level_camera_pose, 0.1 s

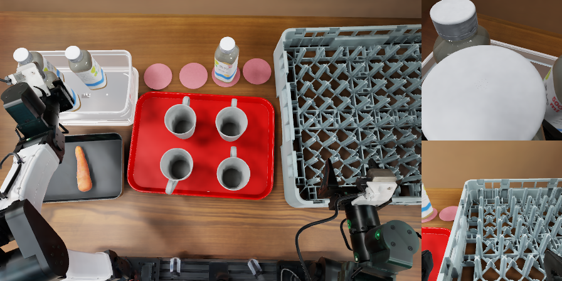R 282 647 102, 1 27 96, 100 1 -1, 88. L -431 727 323, -32 51 80, 93 0 37, 56. Camera 880, -2 97 23, 100 2 0
R570662275501527596600501499088 L392682331468551580593500537056

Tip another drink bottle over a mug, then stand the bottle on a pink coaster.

L395658334466544583593503537015
